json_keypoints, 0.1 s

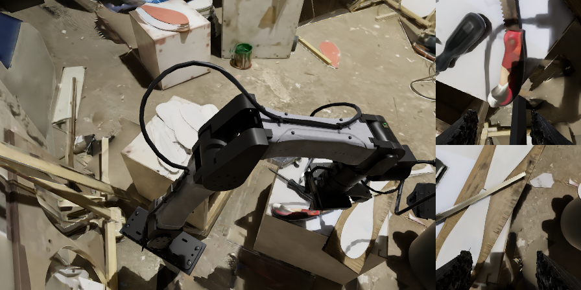R 304 -260 151, 43 15 -89, 31 -95 -1, 50. L 227 -55 99, 0 16 -99, -82 -56 -9, 42. Camera -124 4 704, 51 28 -81, 48 -87 0
{"right": {"points": [252.5, -277.8, 257.8, 293.0, -226.8, 151.0, 315.0, -293.5, 150.6]}, "left": {"points": [227.2, -74.5, 217.4, 201.5, -72.3, 96.3, 252.2, -37.6, 101.8]}}

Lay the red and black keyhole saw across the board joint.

{"done": true}
